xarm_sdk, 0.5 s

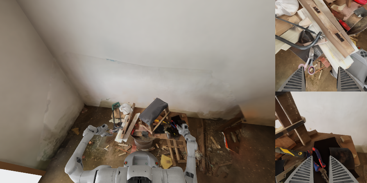R 555 -480 155, 77 1 -63, 0 -100 -1, 38. L 480 381 126, 29 -37 -88, -78 -63 1, 82. Camera -67 -17 1460, 68 4 -73, 1 -100 -4
right.set_servo_cartesian([555.3, -479.6, 154.9, -178.9, -50.8, -1.0])
right.set_gripper_position(272)
left.set_servo_cartesian([480.0, 380.5, 125.8, 179.5, -28.2, -50.7])
left.set_gripper_position(583)

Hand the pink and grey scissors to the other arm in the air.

right.set_servo_cartesian([596.9, -513.3, 124.5, -180.1, -48.5, -0.1])
right.set_gripper_position(281)
left.set_servo_cartesian([519.1, 401.8, 111.1, 180.8, -22.5, -61.7])
left.set_gripper_position(595)
